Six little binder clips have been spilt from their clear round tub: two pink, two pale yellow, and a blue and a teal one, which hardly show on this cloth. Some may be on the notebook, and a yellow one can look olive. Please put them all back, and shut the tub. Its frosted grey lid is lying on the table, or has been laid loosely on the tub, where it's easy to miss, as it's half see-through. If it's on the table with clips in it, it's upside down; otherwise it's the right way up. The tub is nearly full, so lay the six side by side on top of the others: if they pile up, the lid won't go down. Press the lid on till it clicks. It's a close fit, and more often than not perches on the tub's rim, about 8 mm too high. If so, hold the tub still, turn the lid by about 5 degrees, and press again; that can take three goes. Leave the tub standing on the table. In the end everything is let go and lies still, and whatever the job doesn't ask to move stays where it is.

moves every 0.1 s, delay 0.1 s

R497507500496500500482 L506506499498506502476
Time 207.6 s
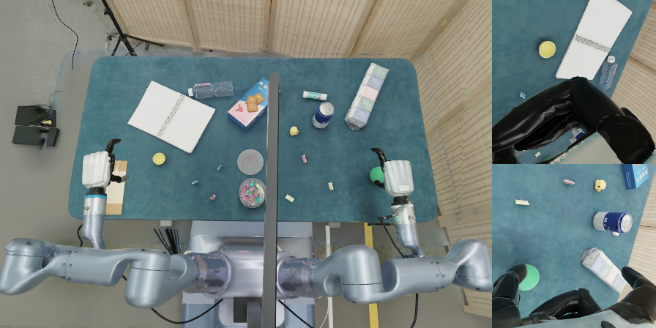C573 R600744319470581551477442578099e622684242 L402741325542574553493444583104e386673249

R493515499491499499482 L512512499495512505475
R486528498487498499478 L522522498493517508475
R482538498484498499486 L529529497492521509485
R479543497483498500481 L534534496490522508479
R479543498484498500485 L534534497491522509484
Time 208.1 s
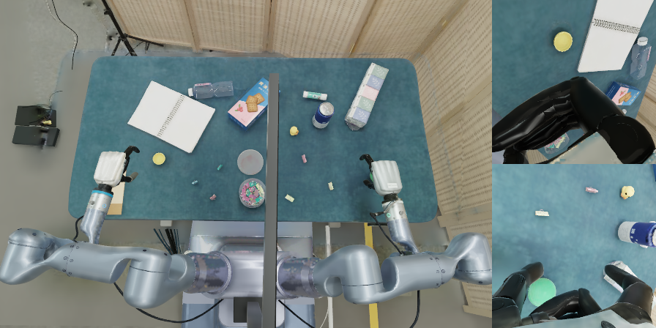C573 R595757318470590533475460588063e622683246 L412751324545583533521454586059e387673255

R479543497483498499480 L535533497491522509479
R478543497483498499486 L534534497491522509485
R478543497484498500500 L534534497491522509500
R478543497483498500500 L534534496491522509500
R484532498486499499500 L534533496491522509500
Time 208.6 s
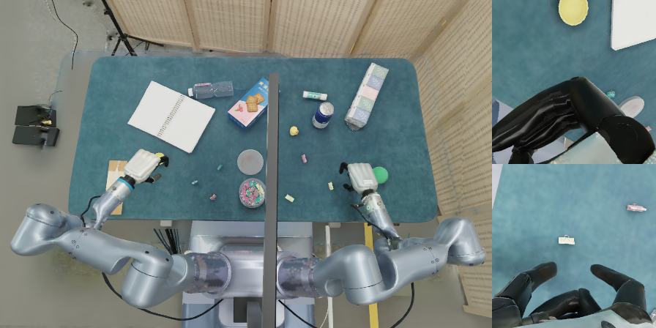C573 R584780317471596504471488595036e619686255 L430768322537593503560474576030e391675268

R489521499489499500500 L534534496491522509500
R493510500494499501500 L534534497491522509500
R497503501 L533534497491522509500
L525525498493519508500
L517517498495516507500
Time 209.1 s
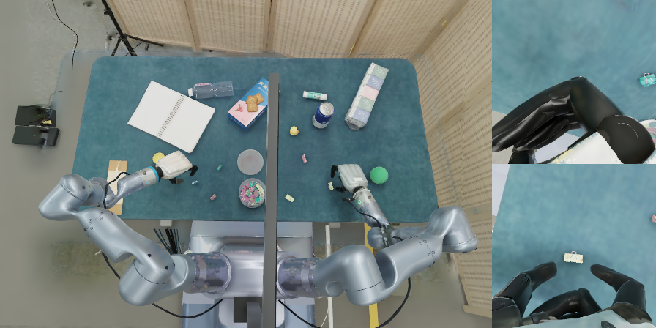C573 R580787316471595491470500595036e617687261 L447785320519595476587495550030e402679284

L507509499497509504500
L502503499499503501500
L499501499
hold
hold
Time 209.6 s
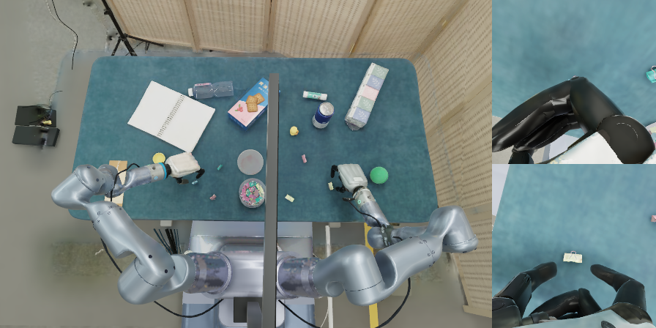C573 R580787316471595491470500595036e617688261 L450788320512595471591501540030e407680289

R501516500
R502533499
R500535496
R499530496
R499517498
R499507497
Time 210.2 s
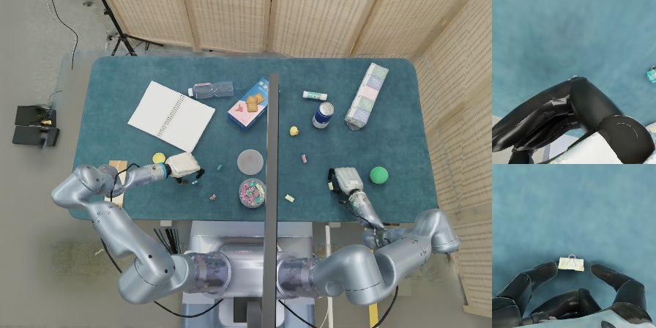C573 R581800317471595491470500595036e615699261 L450788320512595471591501540030e407680289

R500502499
hold
R501501499499500500466
R500500498499500500466
R501500499500500500479
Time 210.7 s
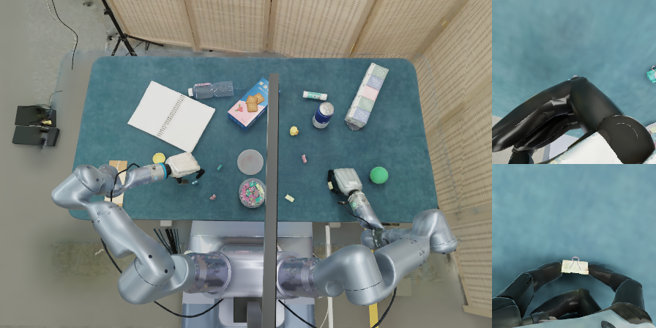C573 R581801316471595491470500595026e614700260 L450788320512595471592501540030e407680289

R500500499500500500479
R498491499500500500479
R495482499
R476478499500497500490
R456478498501493500490
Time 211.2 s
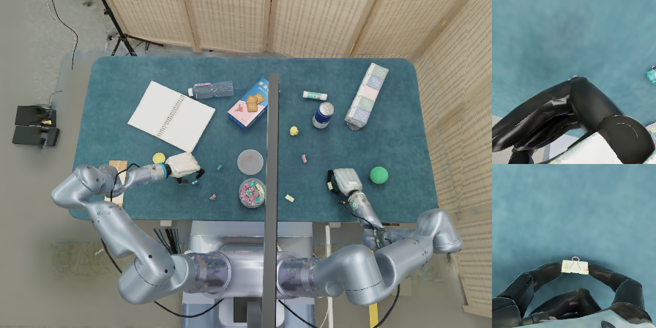C573 R578797315471595490469501595026e615697261 L450788320512595471592501540030e407680289

R444480496500489501490
R446482496500488501490
R444483496500487501490
R444485496500486501490
R443485495500486501490
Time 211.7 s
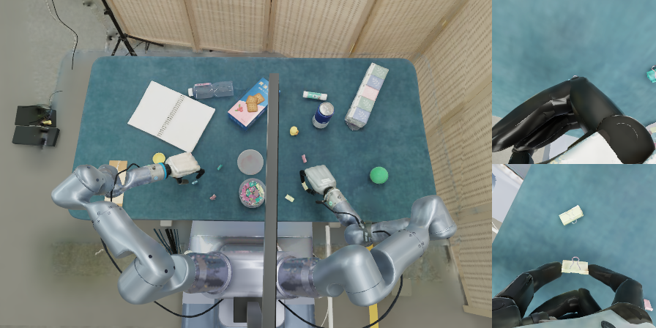C573 R551788313474595484449501586026e611695270 L450788320512595471592501540030e407680289

R443486494500486501490
R442486494499486502490
R442486495500486501490
R441487494500486501490
R442488493499486501490
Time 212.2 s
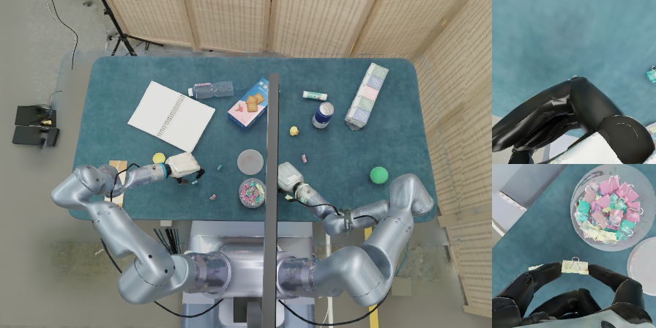C573 R522781311479595478429500570026e600695283 L450788320512595471592501540030e407680289

R460497495499488500490
R477506497500490500490
R493507500500495500490
R497501499
R499500499
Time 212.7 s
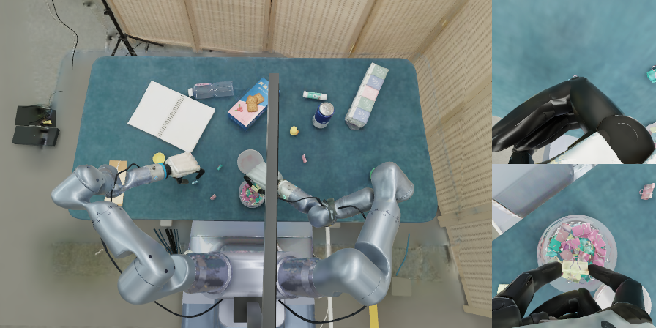C573 R508781310482595474419500558026e591695291 L450788320512595471592501540030e407681289

hold
hold
R501508501 L500516500
R501517502 L500532500501500499500
R500518499 L500533499
R499513498 L500527500
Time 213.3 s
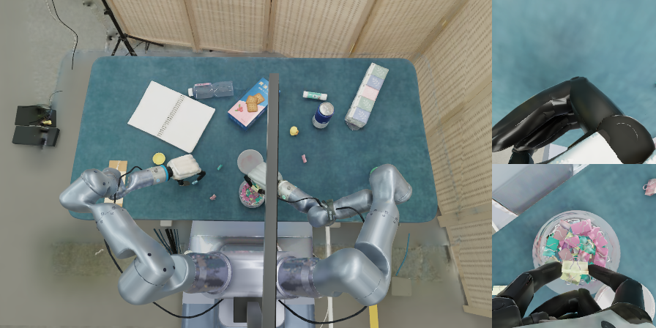C573 R508785311482595475419500558026e591698290 L450796320513595472592500540030e408688289

R499507498500500500516 L500515502
R500503499500500500516 L500507500
R500500500500500500512 L500500500
R500500500500500500505 L500500500
hold
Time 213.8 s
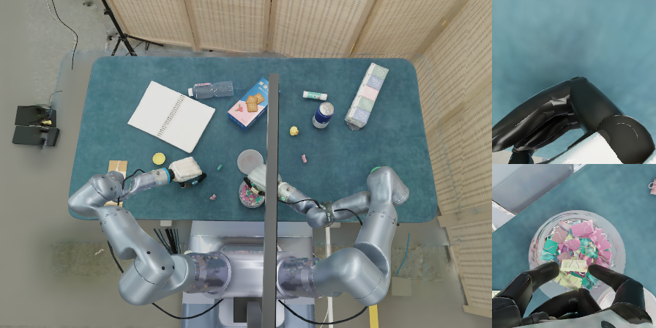C573 R508788310482595475419500558031e590700289 L450801320513595472592499540030e409694288

L499500502
hold
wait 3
R500490500500500500505 L500500502500500500506
R501480500500500500505 L500500502500500500506
R516476514501504500505
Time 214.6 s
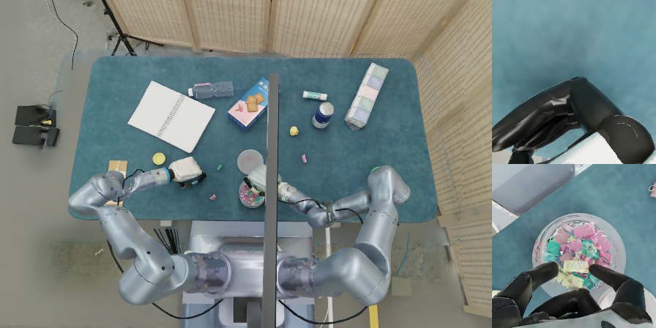C573 R508785309482595474418501558033e591698289 L450801320513595471592500540030e409694288

R532477525500509500505
R543491532500513500505 L500500501500500501468
R545504532500514500505 L500500501500500501468
R547514532500515499505 L501499501500500499486
R545515532501515499505 L500499500500500499486
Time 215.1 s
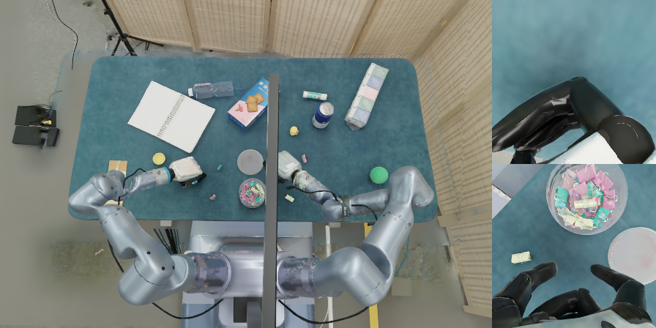C573 R526781322477595478431500572037e600690286 L450801320512595472592500540018e409693288

R544517531501515499500 L501492498500500500486
R543518530500515500500 L503484497
R542518529500515500500 L521477497
R543518530500515500500 L537475492
R531514522500513500500 L548476488499498498490
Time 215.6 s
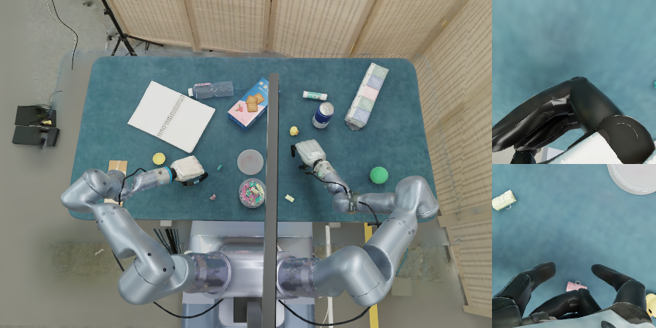C573 R549789339473595486454500589038e604694281 L455795318511596473592500540018e408687289

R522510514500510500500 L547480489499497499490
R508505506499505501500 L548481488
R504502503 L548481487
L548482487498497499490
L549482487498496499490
